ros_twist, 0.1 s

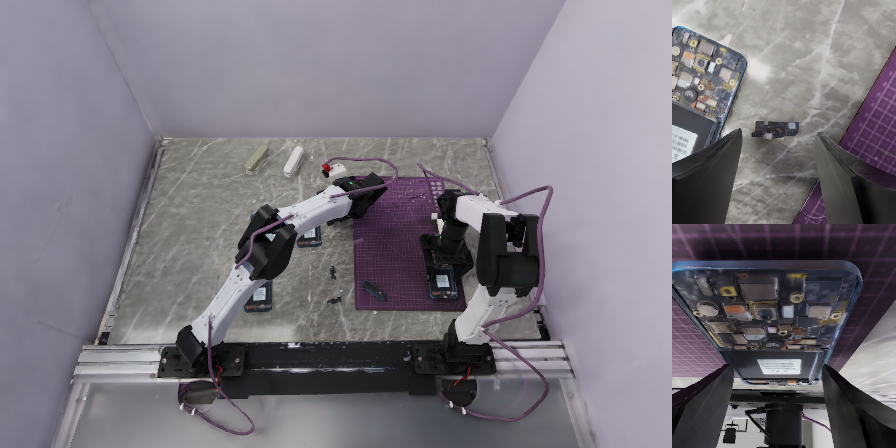R 219 -312 25, -19 1 -98, -1 -100 -1, 71. L 423 -21 37, 62 32 -72, 44 -90 -2, 61. Camera -181 10 954, 52 -3 -85, -1 -100 3

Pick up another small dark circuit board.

right_twist: {linear: {x: 0.000, y: 0.000, z: 0.000}, angular: {x: 0.00, y: 0.00, z: 0.00}}
right_gripper: {position: 0.031}
left_twist: {linear: {x: -0.004, y: 0.007, z: -0.040}, angular: {x: 0.02, y: 0.03, z: 0.06}}
left_gripper: {position: 0.061}
